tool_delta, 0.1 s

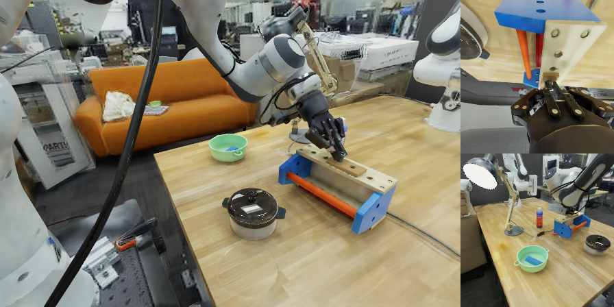R 267 307 517, 41 74 -54, 81 -1 59, 18. Camera 457, -3 49 87, 100 5 0

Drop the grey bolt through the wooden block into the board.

R501500500500500502528
